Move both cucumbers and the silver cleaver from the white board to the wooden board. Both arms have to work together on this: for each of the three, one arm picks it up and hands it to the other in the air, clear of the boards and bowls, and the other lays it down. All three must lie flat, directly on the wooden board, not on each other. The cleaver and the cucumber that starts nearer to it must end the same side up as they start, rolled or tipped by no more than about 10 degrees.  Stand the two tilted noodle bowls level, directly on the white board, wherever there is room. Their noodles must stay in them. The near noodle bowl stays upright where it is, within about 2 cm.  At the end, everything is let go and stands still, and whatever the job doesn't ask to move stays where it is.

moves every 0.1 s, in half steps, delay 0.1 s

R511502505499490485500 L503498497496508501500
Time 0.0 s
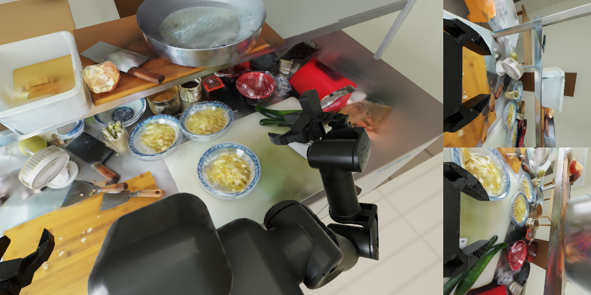C556 R544665382438559553565500576094e588674290 L372665297482528594598500519095e432685188

R523502507500482471500 L508494494494516501500
R532506512499476461500 L506490491491522502500
R538508513498472454500 L509490490489526504500e427462462
R544508514499470451500 L507490487487530505500e419452459
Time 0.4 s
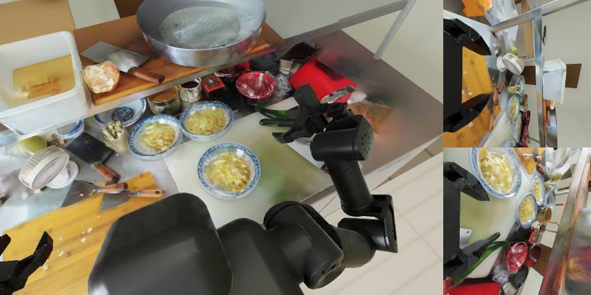C556 R548665384445571544552487584094e596665292 L374663296494532595600501506095e424683186

R544508514499470452500e555406511 L508494483485530505500
R544510514498470454500e546406513 L510490484487530503500
R548510515496468454500 L509490486487530503500
R550514516494466455500 L508490485485530503500
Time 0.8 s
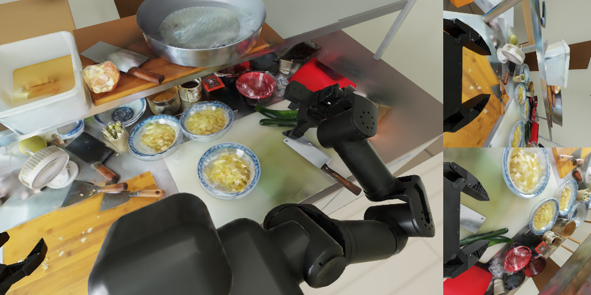C556 R556666387463587534524474594094e605647296 L377661293514541590598503483095e410674180

R553514518493464459500 L509490486485530503500
R555520519488462464486 L509490486487530503500
R559522520485460468486e505434532 L511490486487532503500
R561526522480458473477e499430541 L509490488487530503500
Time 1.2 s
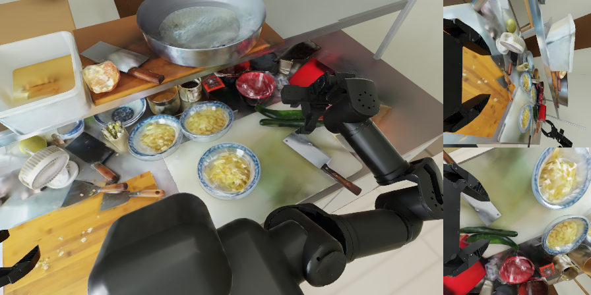C556 R566669390481596520489478597089e608635301 L380659290533550580592502460095e397664178

R563528523477458476483 L507492489487528503500
R557526519478464479482 L507494489489522504500
R550526516480470481489 L506496491491518502500
R529516509488484491493 L501498496496510501500
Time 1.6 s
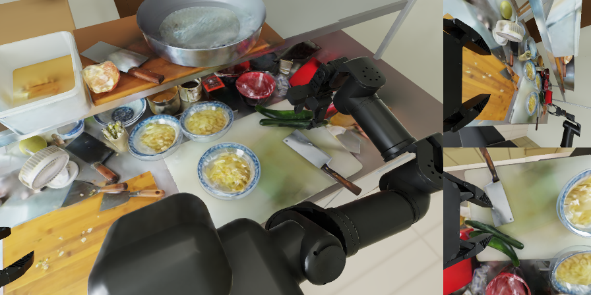C556 R576674394494600502458495591066e606624310 L382657287546557568583500444095e389656179

R516508502495498497500
R504504499
hold
hold
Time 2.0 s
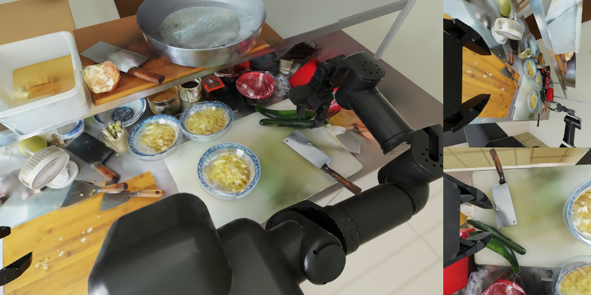C556 R579675395497600498454500589062e605621312 L382656287548558566581500442095e387654179

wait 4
R508498485503516503500
R513494472505532505500
R513488462508542508500
R511482460510548509500
R514486456510550509500
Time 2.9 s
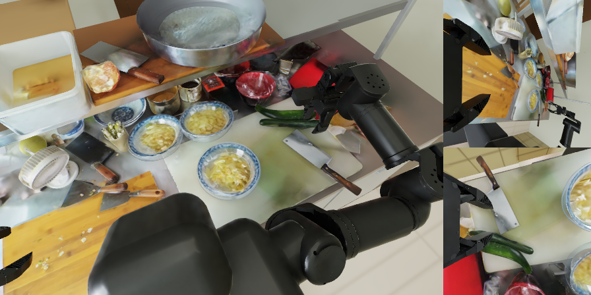C556 R583675389494600502479497598062e608628305 L382657287548558566581500442095e387654179

R514486456511550507500e516520438
R516488450507552506500e518504440
R521492445503552503500
R524496440501552502500
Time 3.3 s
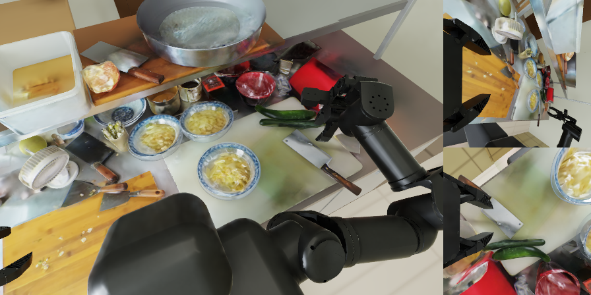C556 R587673379492599510518491598062e611633293 L382657287548558566581500442095e387654179

R525500438498550501500
R528506431490550498500
R534510426486550497500
R530510433486544497500
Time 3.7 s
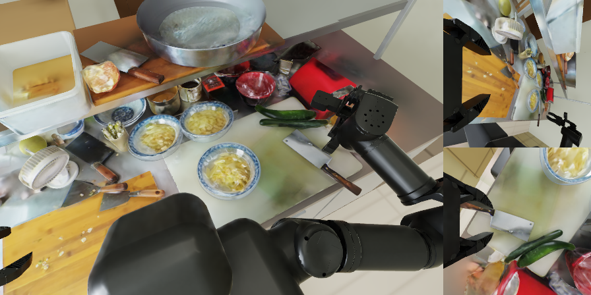C556 R593674366495599509554495584062e613629285 L382657287548558566581500442095e387654179

R526510442486536497500
R514504468492518498500
R505500489
hold
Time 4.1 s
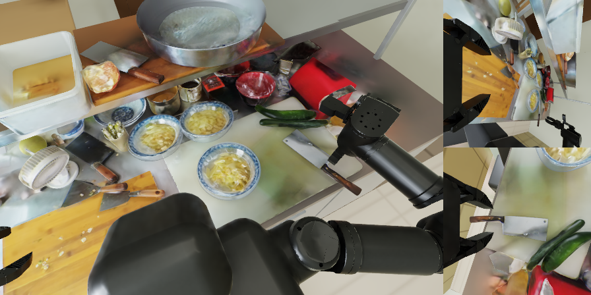C556 R597676356498600502570500571062e614622282 L382657287548558566581500442095e387654179

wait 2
R497526497500500500495
R497554497500500500495
R495564495500500502493
R495558497500500502495
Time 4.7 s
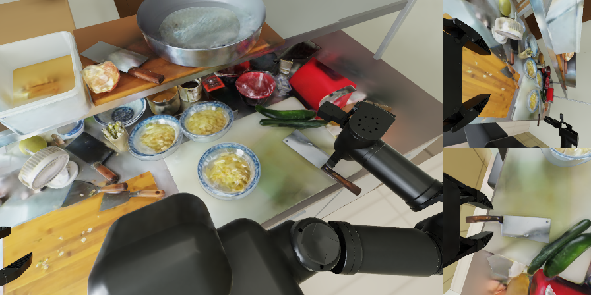C556 R597682356498600503570500571058e614625281 L382657287548558566581500442095e387654179

R494550499e500506500
R496544499e500502500
R502538500
R498542500
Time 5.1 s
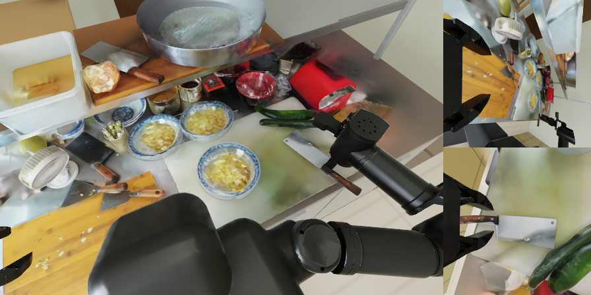C556 R597692356498600503570500571054e614627281 L382657287548558566581500442095e387654179

R498526500500502500460
R498510500500500500460
R500500502500500500460
R499500496498500500471
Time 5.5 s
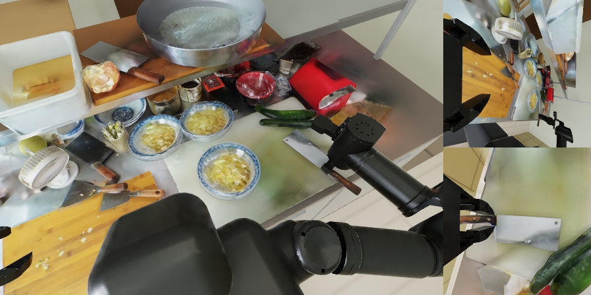C556 R597696356498600503571499571030e614630281 L382657287548558566581500442095e387654179

R499500498500500500471
R499502498500500502471
R497488493 L506498510505500505500
R499474487 L512496517510500509500
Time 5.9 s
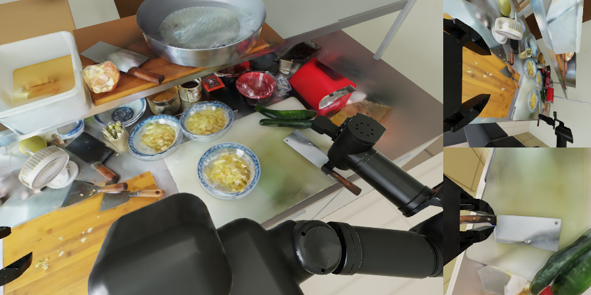C556 R597695355498600502571500571030e614629281 L382657287547558567581501442095e387654179

R496452489490492510490 L520494527515500514493
R496438491481486520490 L523492534519498517493
R500422492475484527490 L526490537522500519489
R501414488470484532490e501432523 L528490539522500519492
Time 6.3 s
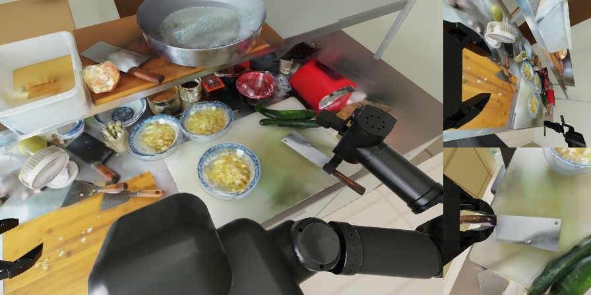C556 R594686351486599490564516575030e614623281 L385656293541555573581516443089e390658179

R487414493473488539490e496410528 L528490539522500519491
R478414497476494542490 L528490539522500519494
R452428503484510550490 L530492540522500519491
R428440508493524556490 L530492538522502519493
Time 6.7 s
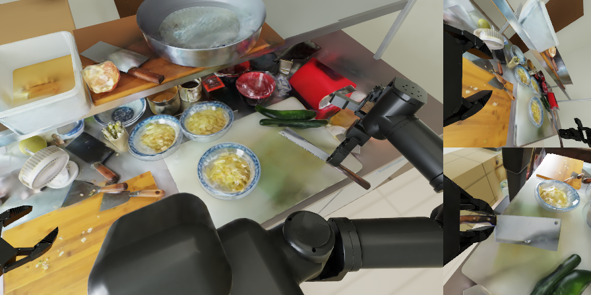C556 R588670349458586470549549572030e614610285 L390654301532548582577536448080e394662179

R411452512499534559490 L533492536520502519490
R404460515503540560490e507530471 L533494536520500519493
R402464514504542563490e506544458 L535494535522500519491
R405462513504540561490 L536494533521502517494
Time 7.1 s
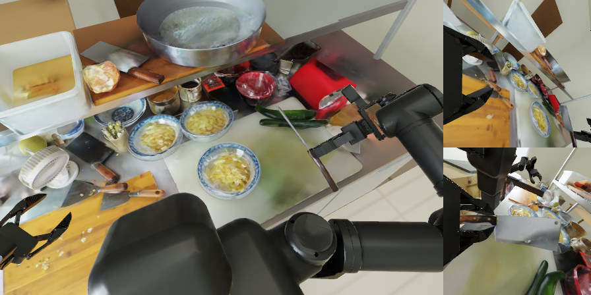C556 R569661351420559485540569560030e614614281 L395652309525539589570555456070e396664179

R401462512504540561490 L538496531521502517491
R399460511504540563490 L538496529520502519493
R397460511504540563490 L543498526520502519492
R394460513504538563490 L543496526520502519495
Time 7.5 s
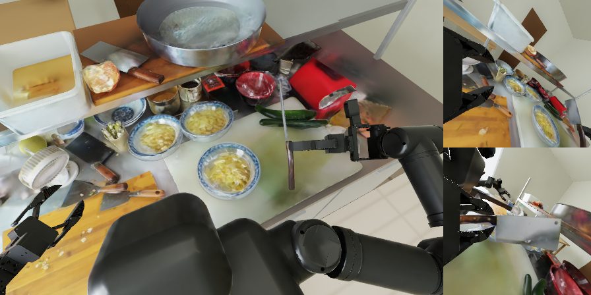C556 R549654354403520514525582551030e613631269 L401651316521528594561571465061e397665179

R387460511504538564490e447620420 L548498525518502519500e488486497
R379460509502540564490e426632419 L548498523520502519500e484486500
R365456508502538562490 L551500520520504519500
R359454506501534560490 L549502518518504519500
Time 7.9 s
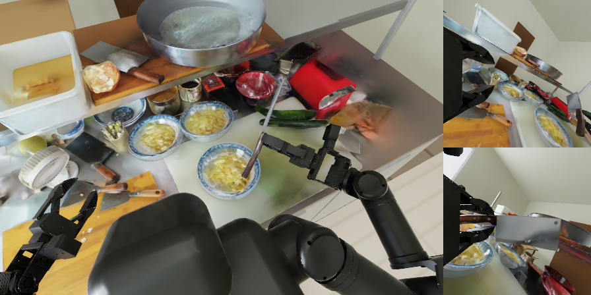C556 R527647358413480544504588548030e601654253 L409650321517516597549584477057e395663179

R355456505498528551490 L549502518518502519500
R353458507496524544490 L554498517520502519500
R353460507495516532490 L556500515520504521500
R355466507491510522490e405568538 L556500515518504521500
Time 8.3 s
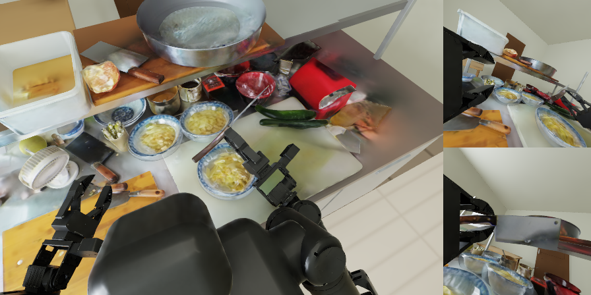C556 R499643361434459563489588546030e577677247 L419650325517505598535593489057e392662181

R357474508488498506490e447550568 L552502514518502519500e500524527
R351486505484486490490 L552500514520502519500e512536527
R357490508484484482490 L554500515520504519500
R359492506484484480490 L554498515520504519500
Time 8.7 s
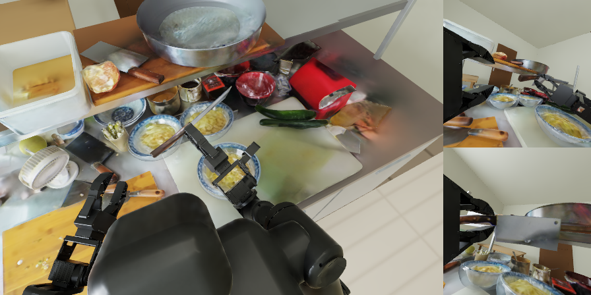C556 R470643364432469567490594534030e562688258 L429650328518494598520598502057e391666186

R372498475484482480490e461520589 L548498513518502519500
R387500447486482482490e474510568 L546500513517502516500
R425504425491486488490 L539498511515502514500
R461498419495492495490 L531498509512502511500
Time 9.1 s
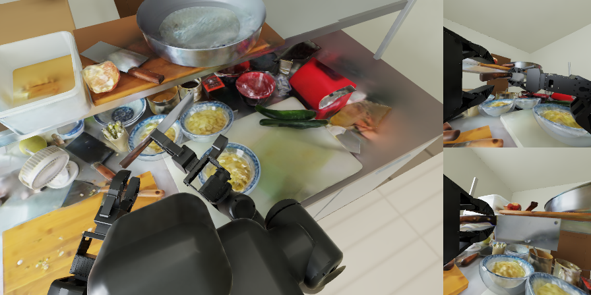C556 R446646358422489561502598521030e554692272 L438650330521485596506599514057e394672191

R488498452e516496491 L515496506507500506500
R496494481e516498512 L506496501e512510503
R500488498
R500488498
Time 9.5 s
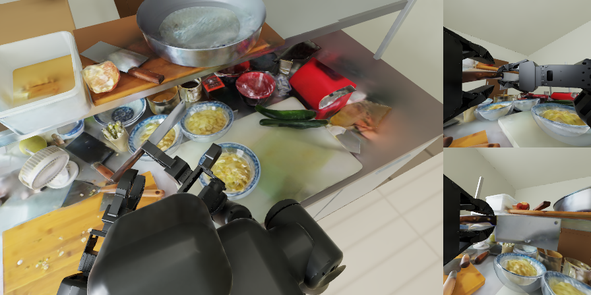C556 R443647350420492560504598518030e554692270 L442650331522481596502598518057e397675193

R502488500
R502488500
R500490500
R500494500
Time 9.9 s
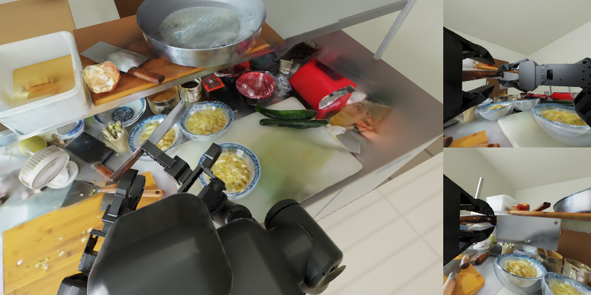C556 R443646350420491560504598519030e554692271 L442650331522481596502598519057e397675193

hold
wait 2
L495496519
L491492537
Re523496534 L490488545
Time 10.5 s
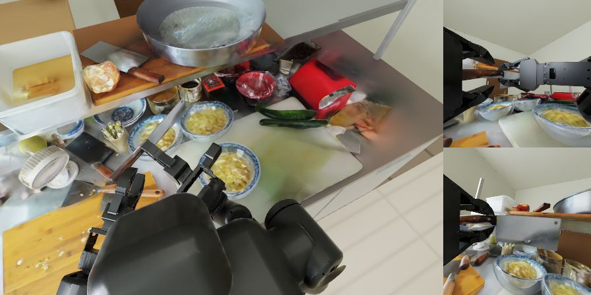C556 R443646350420491560503598519030e555692271 L441650333522482596502598518057e397677195

Re527494541 L490488545
R497502497 L490488545
L492488545
R501504502 L496492526500500498460
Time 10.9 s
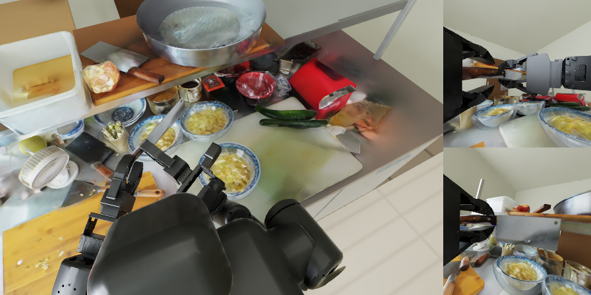C556 R443645350420490560503598520030e557691275 L438648342522482596502598518057e397680204

R501504502e523492534 L500496508500502498460
Re521494534 L502500500500502500460
L502498500500500500470
L502498500500500500471
